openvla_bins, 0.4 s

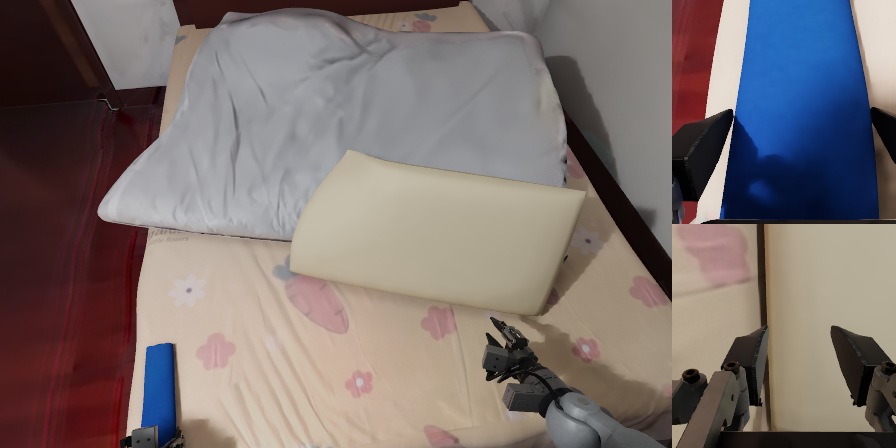R 372 250 998, -16 -35 92, 14 -93 -33, 43. L -415 487 974, -24 -9 97, 97 -10 23, 88. Camera 1102, 1 -58 -81

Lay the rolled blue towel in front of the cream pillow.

204 127 99 127 128 127 241 129 128 127 127 128 128 122
